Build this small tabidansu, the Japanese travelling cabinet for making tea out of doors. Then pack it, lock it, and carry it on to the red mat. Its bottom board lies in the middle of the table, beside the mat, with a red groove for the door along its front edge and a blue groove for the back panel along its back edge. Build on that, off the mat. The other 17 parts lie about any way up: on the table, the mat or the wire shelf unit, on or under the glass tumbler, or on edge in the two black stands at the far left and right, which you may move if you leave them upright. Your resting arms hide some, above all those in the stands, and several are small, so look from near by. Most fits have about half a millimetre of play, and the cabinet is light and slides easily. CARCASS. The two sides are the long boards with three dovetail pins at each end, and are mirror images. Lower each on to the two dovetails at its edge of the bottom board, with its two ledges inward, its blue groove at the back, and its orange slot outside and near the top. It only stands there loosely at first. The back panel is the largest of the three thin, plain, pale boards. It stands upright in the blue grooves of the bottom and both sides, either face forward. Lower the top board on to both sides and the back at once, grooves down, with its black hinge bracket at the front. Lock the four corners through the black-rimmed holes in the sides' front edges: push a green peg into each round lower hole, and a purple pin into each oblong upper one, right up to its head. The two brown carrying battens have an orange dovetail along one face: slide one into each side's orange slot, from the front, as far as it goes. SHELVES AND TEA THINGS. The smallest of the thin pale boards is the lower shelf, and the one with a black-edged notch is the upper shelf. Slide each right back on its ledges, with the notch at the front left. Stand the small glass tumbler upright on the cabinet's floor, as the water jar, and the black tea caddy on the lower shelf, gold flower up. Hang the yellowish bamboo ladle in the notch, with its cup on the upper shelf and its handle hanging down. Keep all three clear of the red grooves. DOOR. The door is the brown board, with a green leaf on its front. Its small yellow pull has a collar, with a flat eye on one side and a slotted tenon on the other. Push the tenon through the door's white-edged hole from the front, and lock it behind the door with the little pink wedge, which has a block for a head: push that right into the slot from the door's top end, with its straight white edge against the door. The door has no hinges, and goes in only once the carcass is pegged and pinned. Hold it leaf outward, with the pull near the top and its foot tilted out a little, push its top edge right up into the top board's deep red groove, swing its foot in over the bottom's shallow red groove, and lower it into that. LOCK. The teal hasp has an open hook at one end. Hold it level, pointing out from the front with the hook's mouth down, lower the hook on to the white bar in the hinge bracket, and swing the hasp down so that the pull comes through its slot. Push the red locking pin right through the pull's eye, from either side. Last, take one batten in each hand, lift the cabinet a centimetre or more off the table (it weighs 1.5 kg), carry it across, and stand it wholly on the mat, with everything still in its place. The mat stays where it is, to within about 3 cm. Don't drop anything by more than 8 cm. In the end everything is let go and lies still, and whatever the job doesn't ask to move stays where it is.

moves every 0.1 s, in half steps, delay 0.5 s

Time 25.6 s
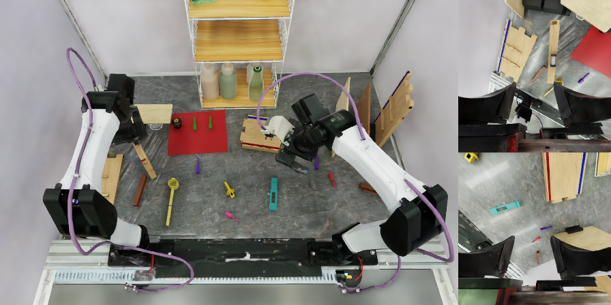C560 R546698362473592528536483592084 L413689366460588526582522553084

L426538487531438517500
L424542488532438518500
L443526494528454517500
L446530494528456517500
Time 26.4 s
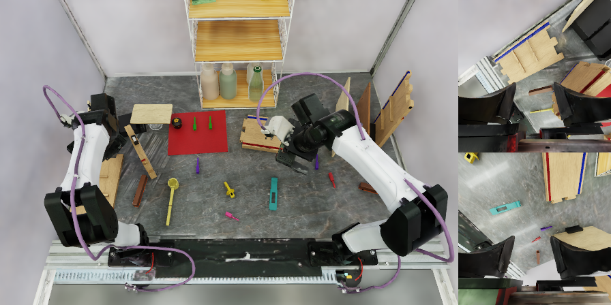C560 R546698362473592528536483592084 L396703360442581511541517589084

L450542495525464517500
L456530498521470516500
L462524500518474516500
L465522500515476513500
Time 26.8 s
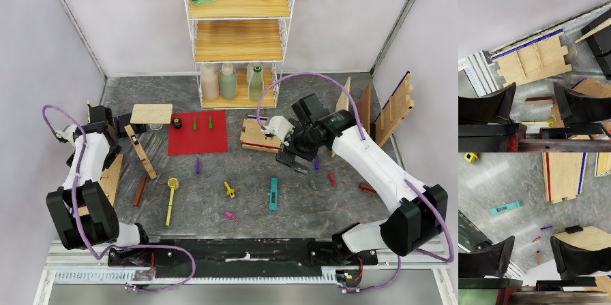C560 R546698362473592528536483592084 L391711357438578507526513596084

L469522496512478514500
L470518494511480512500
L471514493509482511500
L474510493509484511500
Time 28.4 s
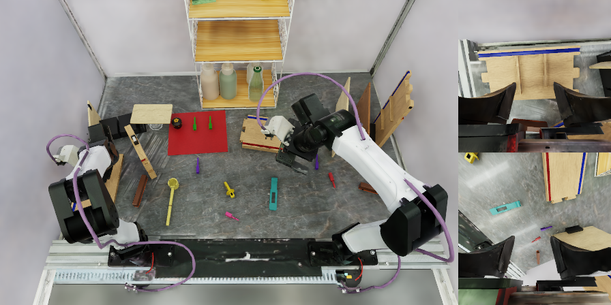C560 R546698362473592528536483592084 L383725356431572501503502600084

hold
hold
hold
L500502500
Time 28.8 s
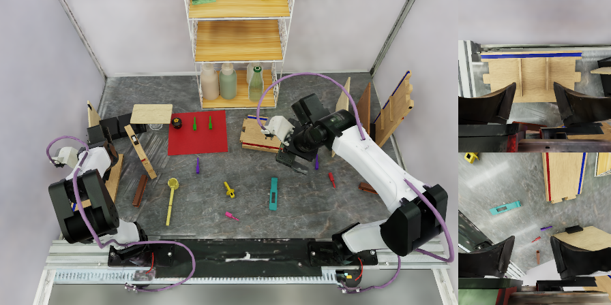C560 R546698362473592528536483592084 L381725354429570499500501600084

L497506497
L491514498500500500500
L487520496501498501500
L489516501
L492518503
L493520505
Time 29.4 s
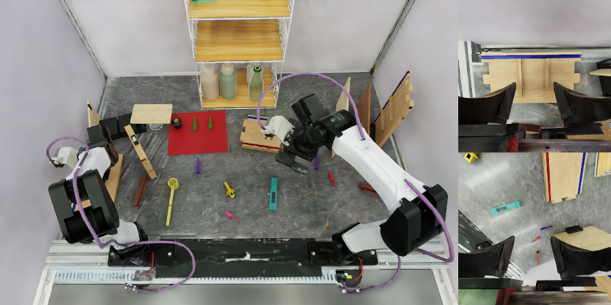C560 R546698362473592528536483592084 L381725354429570499499500600084

L494518503
L497520500493504499500
L500518500494504497500
L501520501494504497500
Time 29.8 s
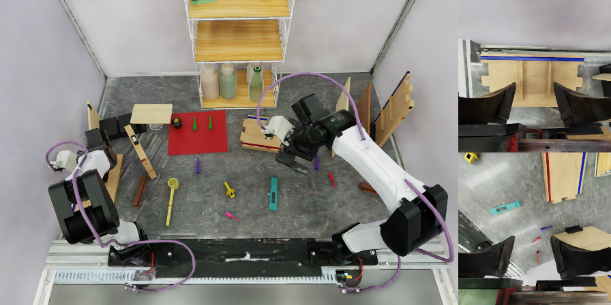C560 R546698362473592528536483592084 L379727353428569499496498600084

L503520500494504497500
L503520500494504497500
L503520500494504497500
L503520500494504497500
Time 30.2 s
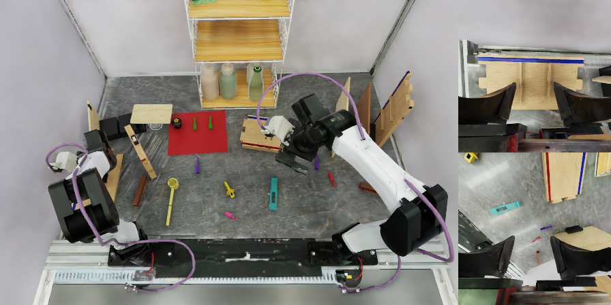C560 R546698362473592528536483592084 L378728354427569499496497600084

L503520500494504497500
L503518500494504497500
L501516501494504497500
L501514501494504497500
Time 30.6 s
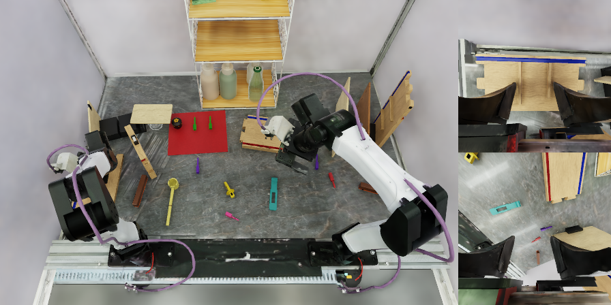C560 R546698362473592528536483592084 L378729354427569499496497600084

L503514500494504497500
L503512500494504497500
L504512498494504497500
L504512498494504497500
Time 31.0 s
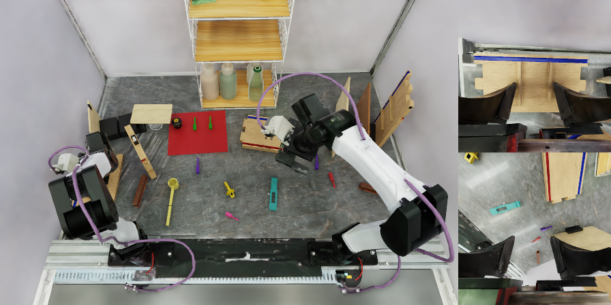C560 R546698362473592528536483592084 L378731354427569499496497600084

L504512498494504497500
L506512497496502496500
L507510498
L508510497
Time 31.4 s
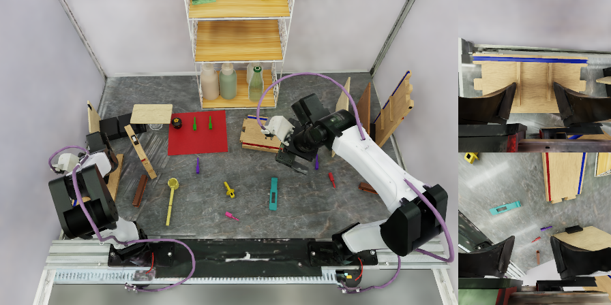C560 R546698362473592528536483592084 L378731354427568499496497600084

L508510500
L507510498
L510510498
L510510498
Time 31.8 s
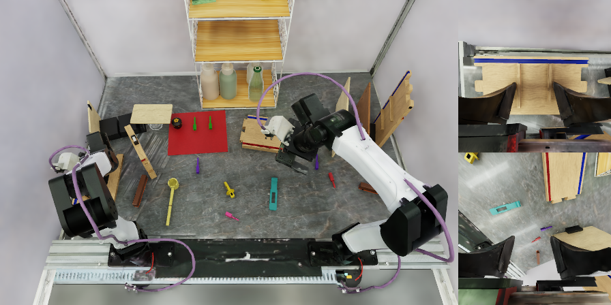C560 R546698362473592528536483592084 L377731354426568499497499600084

L510510498
L510510498
L510510498
L510510498
L508510500
L507508498
L506504500500500497500
L504502498
L503500500500500500500
L503500500500500500460
L503500500500500500460
L503500500501500499460
L503500500501500499460
L503500500501500499460
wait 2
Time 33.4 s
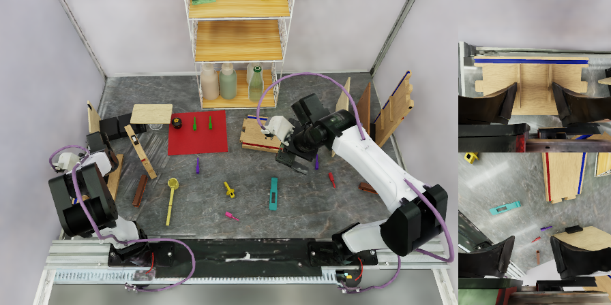C560 R546698362473592528536483592084 L377731354426567498497499600078

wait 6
L503498500
L503492500
L503488500
L506476500
L507464501
L506450503
L502440507
L498434514
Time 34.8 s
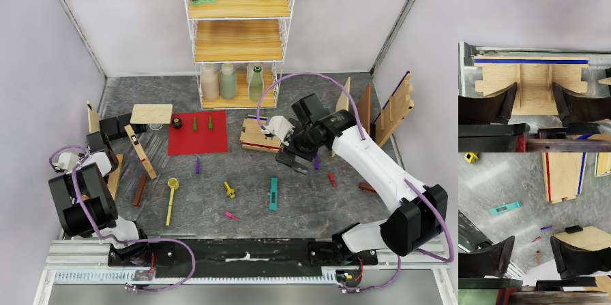C560 R546698362473592528536483592084 L377731354426568498497499600078

L497432521505502507490
L494440522506502508490
L492448520506500508490
L491456519506500508490
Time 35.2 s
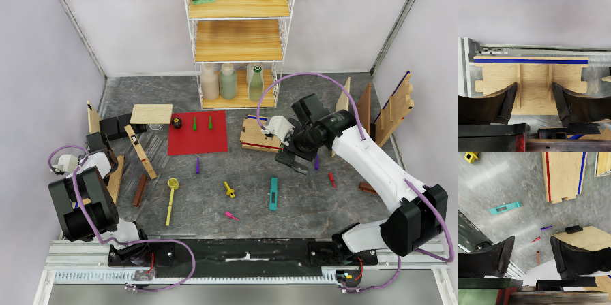C560 R546698362473592528536483592084 L379729351429570496496502600078

L490460520506500508490
L487460523508502510490
L487462526509502511490
L486460528509502511490
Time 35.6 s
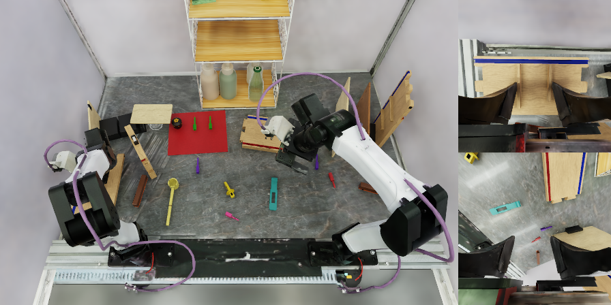C560 R546698362473592528536483592084 L380725351429571496496502600078

L486460528509502511490
L484464523509502511490
L488476513505500510490
L490488502499500507490
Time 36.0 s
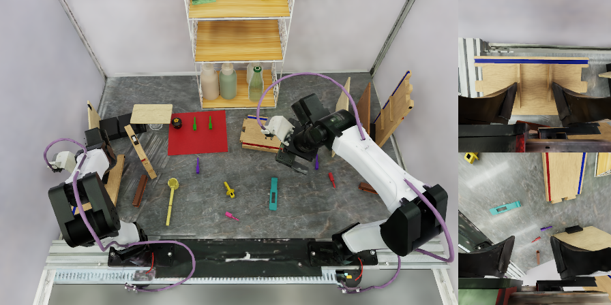C560 R546698362473592528536483592084 L381725350430571494496503600078

L492494500497500506490
L493496499
L496500499
L496502499
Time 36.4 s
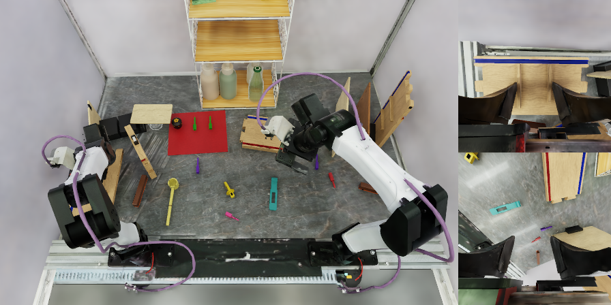C560 R546698362473592528536483592084 L380721353428570499496498600078

hold
hold
hold
hold
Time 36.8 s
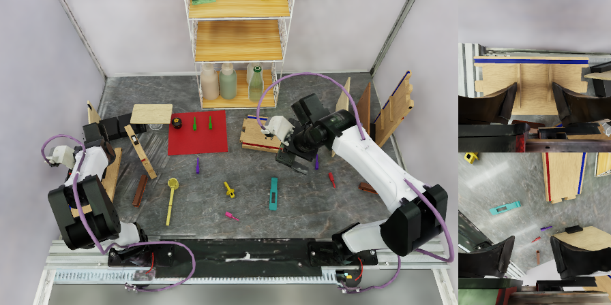C560 R546698362473592528536483592084 L379720353427568498496499600078

hold
L501504499
L501504499
L501504499
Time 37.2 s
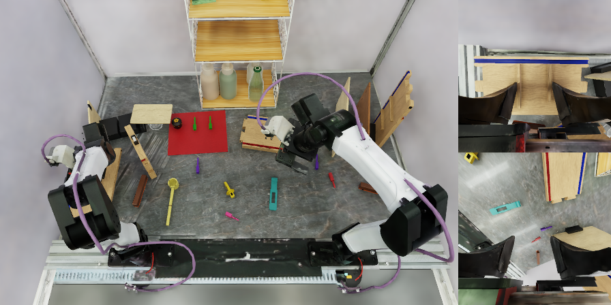C560 R546698362473592528536483592084 L379720354426568498497499600078

hold
hold
hold
hold
L501498499
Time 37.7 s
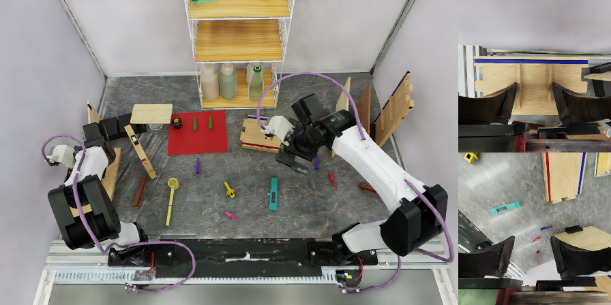C560 R546698362473592528536483592084 L379720354426568498497499600078

L501494499
L504482498
L506472497
L507452498
L510438498
L515420498
L518410492
L521406489
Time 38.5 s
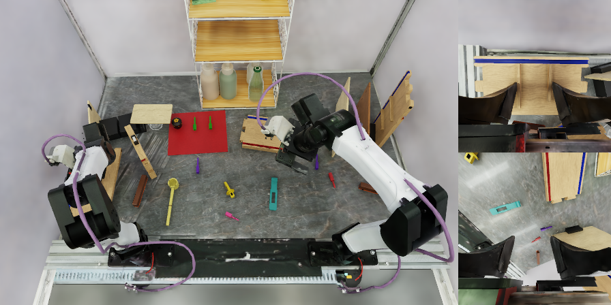C560 R546698362473592528536483592084 L379719354427568498497500600078

L523404483
R497502503503498500460 L528406484496500499490
R493502507504498498460 L533406487496502496490
R495502506504498498463 L528436484494502497490
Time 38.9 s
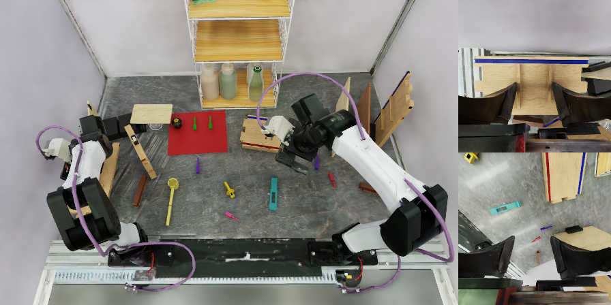C560 R546698362473592528536483592084 L380710356427568500498498600078

R485506513510492495490 L534444493494506495490
R478510521515488492494 L541452502493510493490
R480512519514488491500 L538460505494508495490
R476518527518486489500 L546460520497512494490
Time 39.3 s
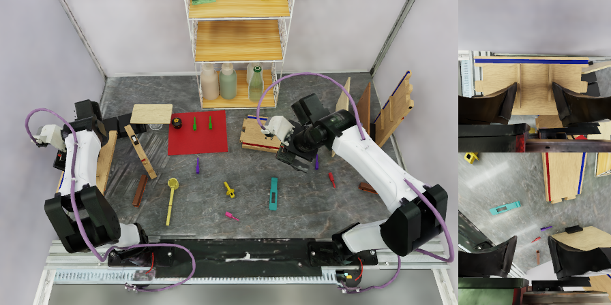C560 R546698363473592528536482592046 L383695358426568502499496600078

R475524531522484485500 L554468524495516490490
R475526531522484485500 L552470526495516490490
R470524533525482482500 L560472532498520490490
R469520537527482482500 L567480534498522487490
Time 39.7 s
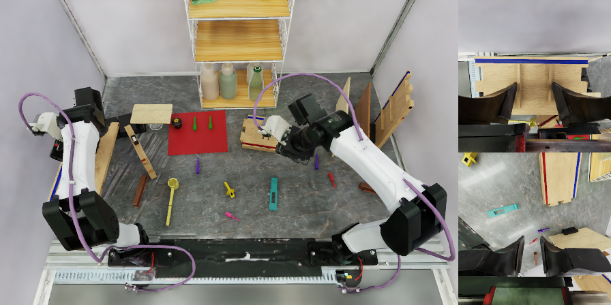C560 R543698365473591533532476592036 L387685361427568506505496600078

R469518537530482482500 L573484536496524486490
R466518534530482482500 L580488543496526483490
R466516534533482481500 L584492541496526483490
R463514534532482483500 L584494538496526483490
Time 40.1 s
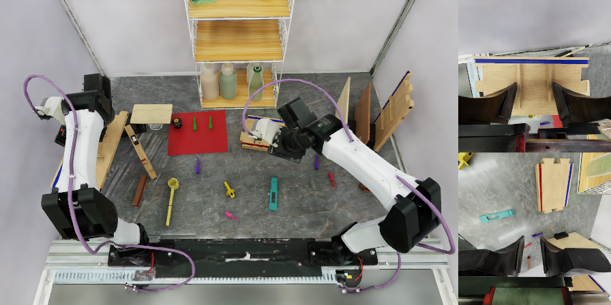C560 R539700369475588539524466591036 L393679367428568513513495599078

R460512532535484483500 L590496535496526483490
R458508529535484483500 L591496534496528480490
R459506525536486484500 L591496531495528482490
R457504520536486484500 L593498528495528482490
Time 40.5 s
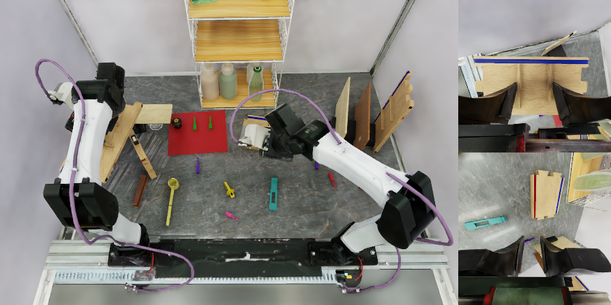C560 R532701373477584549513453587036 L403675375432570522526495596078

R458502519538488485500 L597500524494530483490
R458500516538488485500 L597504518494530483490
R457498512539490487500 L598506514494530483490
R456494506539490487500 L600508512492530485490
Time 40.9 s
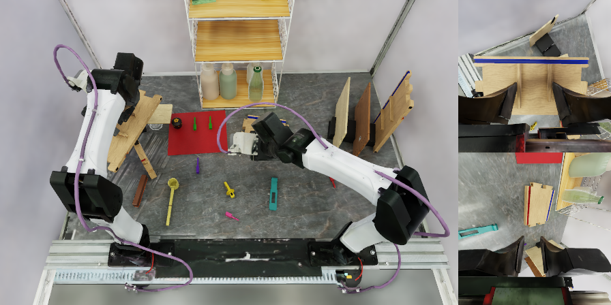C560 R525702376477578559501440580036 L416674383439573532539493592078

R458492505539492487500 L598508511492530485490
R459490498540492488500 L601510508492530485490
R460490493540494488500 L602514504492532485490
R464490489539494490500 L599514501492530485490
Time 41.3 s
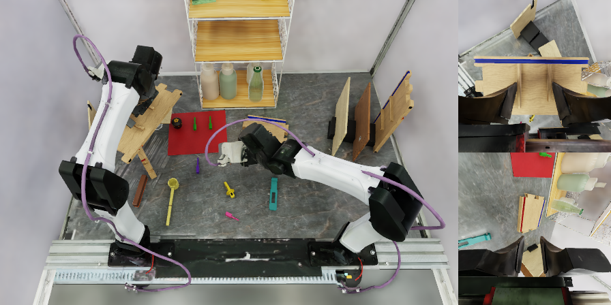C560 R517702377476569568491429569036 L429673388447575540551491586078

R465486482541496491500 L602518501494530483490
R468484476541498494500 L603522502496530483490
R472482474539500492500 L601524502496528483490
R474482469538502494500 L602534501496528483490
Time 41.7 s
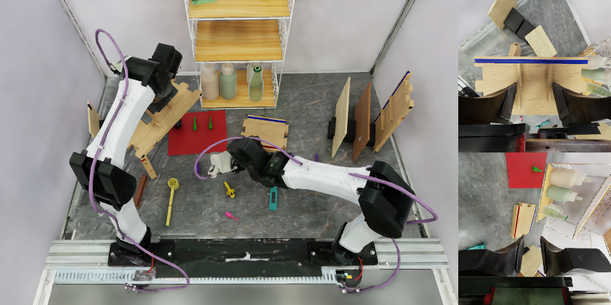C560 R509702376474558577482419556036 L443674391455577545562490578078

R480482468538502497500 L600546499495528485490
R489484468535504497500 L592550497494526486490
R493486469530504497500 L589560494494524486490
R497484473528506499500 L586564494494524486490
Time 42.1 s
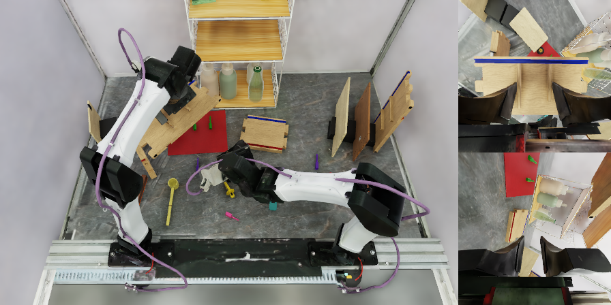C560 R501701371471546584476412540036 L456677391464579550571489569078

R502486477523506499500 L576562493494520486490
R505492483518506498500 L570558494495520487490
R509496490513506498500 L562552494496516486490
R512498492510506498500 L555548493495516487490
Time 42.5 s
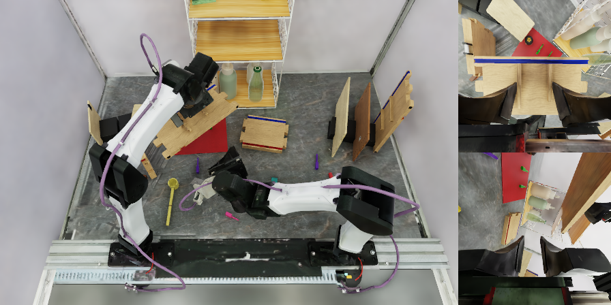C560 R496699366469534589473407526036 L468682391472580553578487561078

R512504492507506498500 L546538493495512487490
R512506492506506497500 L542532492497512489490
R514510494504504496500 L538530491497510489490
R514508496504504496500 L535530488495510490490
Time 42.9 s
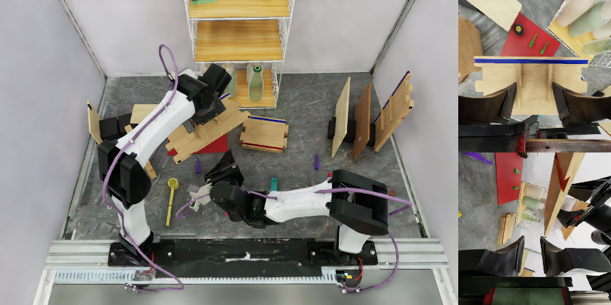C560 R494697363469526592474405518036 L475691391477581553582487555078

R514508496503504497500 L532526489495510490490
R514510496503504497500 L531524490495510490490
R513510495 L529526489494510492490
R508506497 L531526487494510492490
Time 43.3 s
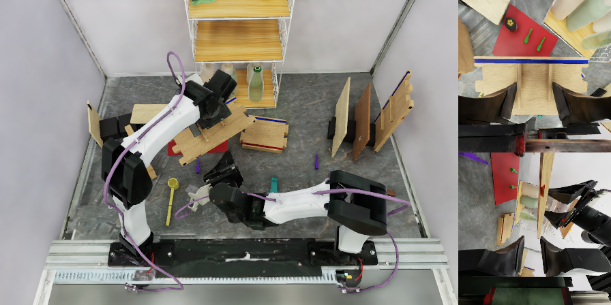C560 R493696362470524592475405516036 L479695391480582554584485553078

L528522487494510492490
L525520487494508492490
L522516488494508492490
L519514488493506493490
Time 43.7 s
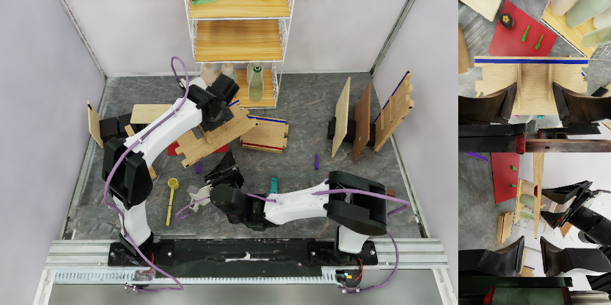C560 R495697362471523593474405516036 L481697391481581555584485552078

L519514488493506493490
L519514488493508493490
L516512488493506493490
L511508491494504495490
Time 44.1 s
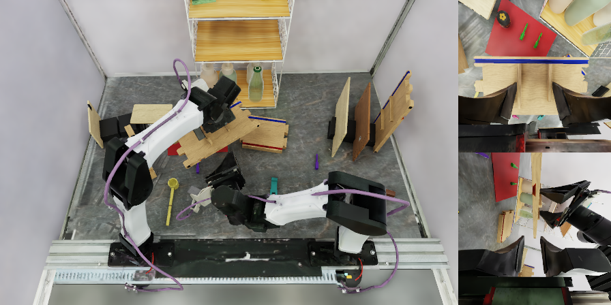C560 R495697362472523593474405515036 L482698391482581556585484551078

L507504495
hold
hold
hold
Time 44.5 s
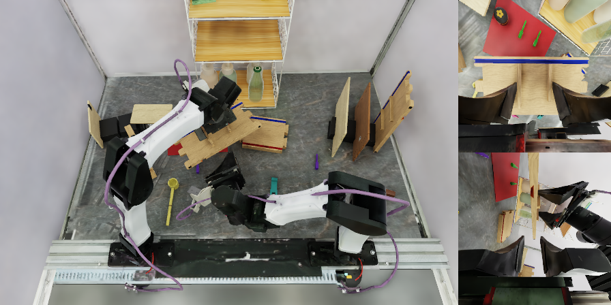C560 R495697362472523593474405515036 L483700390485583554585484549078

hold
R496502510
R494504519
R490506537
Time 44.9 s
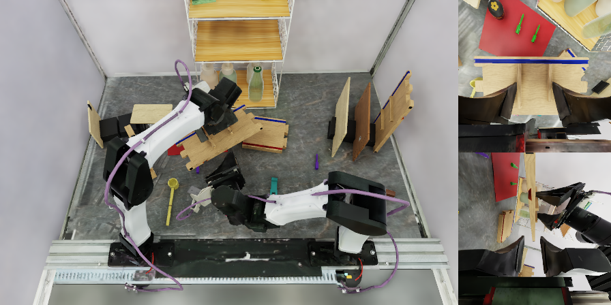C560 R495697362472523593474405515036 L485700389487584553586483549078

R484506550
R484500545
R475490542500496506500
R469482537500494508500
R468478538502496510500
R472482537502496510500
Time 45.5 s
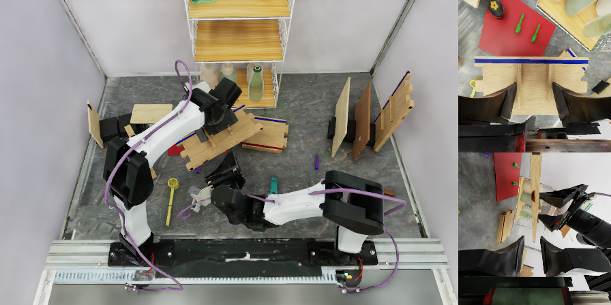C560 R496700365474524593471406516036 L485700389487584553586483549078

R472484531502496510500
R472484531502496510500 L498500496
R472482534501496511500 L501500493
R472484534501494511500 L504500490
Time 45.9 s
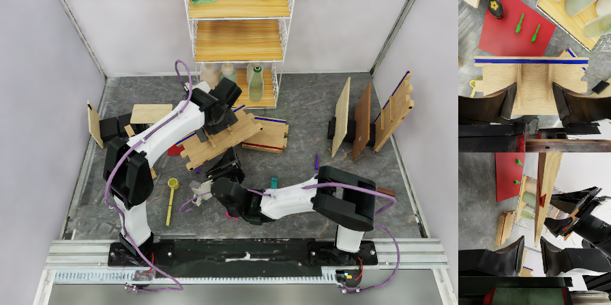C560 R495702370474525593469406517036 L485700389487584553586483549078

R473486535499494510500 L505500486494504497490
R475486531499494510500 L506502484494504497490
R474486528499494510500 L506502481493506499490
R476486527499494510500 L508504480493506499490
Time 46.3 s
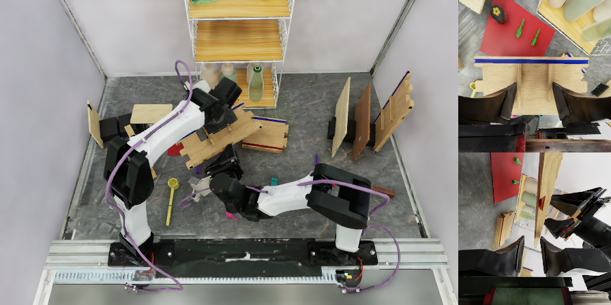C560 R495702372476524594469406516036 L483700391484582555585483550078

R477486525499492510500 L509504478491506498490
R477486525499492510500 L509504478491506498490
R476486524499492510500 L509504478491506498490
R476486524499492510500 L509504478491506498490
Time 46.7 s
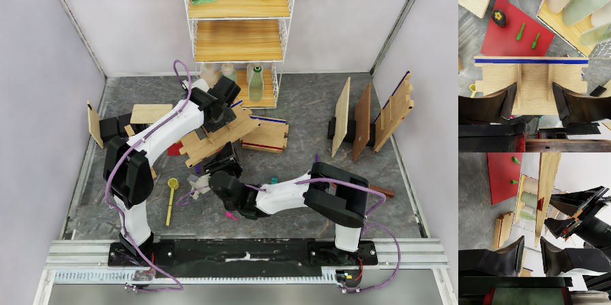C560 R494702373476524594469406516036 L483699392484581556584482550078

R476486524499492510500 L509504476491506498490
R476486524499492510500 L510504477491506498490
R476486524499492510500 L510504477491506498490
R476486524499492510500 L509504476491506498490
R476486524499492510500 L509504476491506498490
R476486524499492510500 L510504477491506498490
R476486524499492510500 L510504477491506498490
R478484515499492510514 L510504477491506498490
R480482507499492510514 L509504476491506498490
R486478495499494510510 L510504477491506498490
R491472486501494511500 L508502480493506499490
R494472486501496511500 L493496502
R499470483501498511500 L484492515507494504490
R502472480499498510500 L484490518509494502490
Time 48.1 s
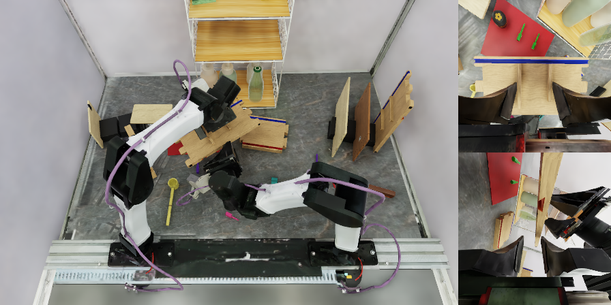C560 R494703373475525594469407516049 L483700392485582555585482550078

R506474478500500508500 L488490516509496502490
R508478483499500507500 L488492516509496502490
R509480484500502506500 L488490516509496502490
R512480484500502506500 L491490516509496502490
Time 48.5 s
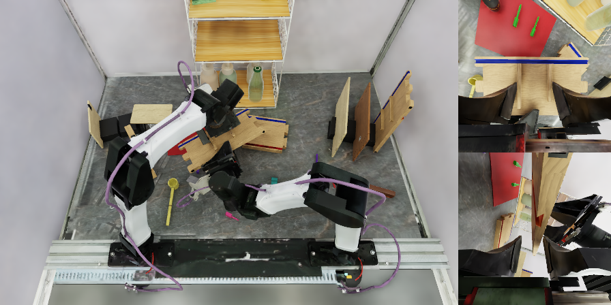C560 R493702372473525593469406516050 L486701387489586550587483547078

R512478481499504507500 L495488512507498501490
R511478485499504507500 L499490507
R510478492500504508500 L502492504
R508482497500504508500 L501496501
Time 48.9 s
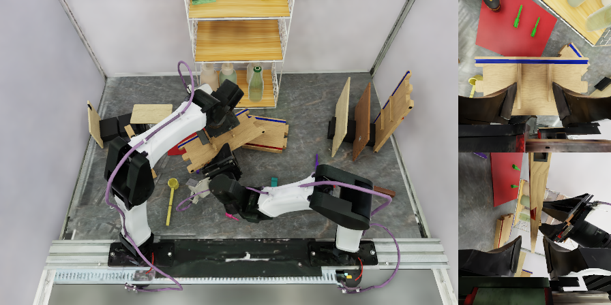C560 R493701370471524593470406515050 L486702387488585551587484547078

R508482500502504507500
R507482498500502508500
R506482500500502508500
R504484498499502507500
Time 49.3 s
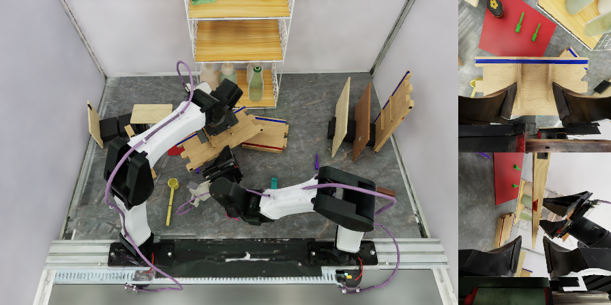C560 R493701367472525593469406516050 L485700389486584553586484548078

R503488500
R500496500
hold
hold
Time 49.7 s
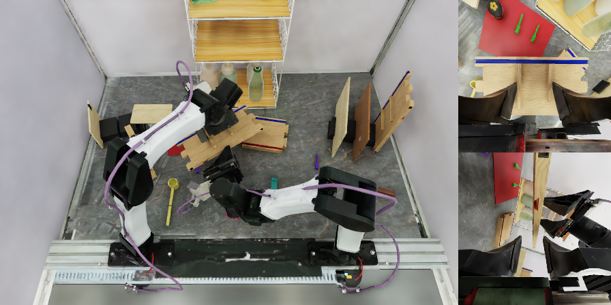C560 R494700367472524593470406516050 L485700389487583554586483548078

hold
R496496502
R496496502
R496496502
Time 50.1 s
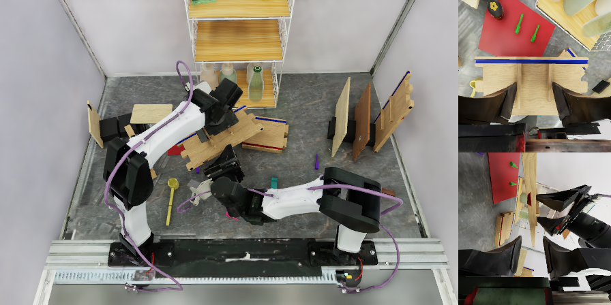C560 R495699367472524593473405516050 L485700389487583554586483548078

R496496502
R496494502
R496496502
R497498500
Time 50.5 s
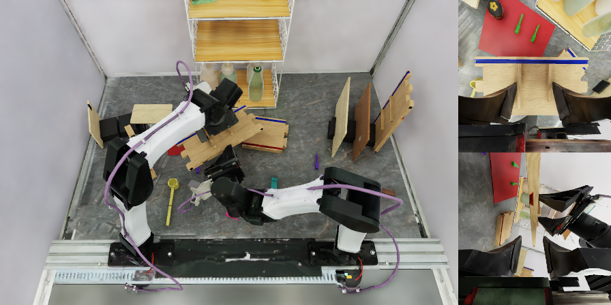C560 R495699367472524593472405516050 L485700389487583554586483548078

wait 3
R497502506
R495502512
R494504519
R491506522
R490512526
R489516527
R486516528
R484514526
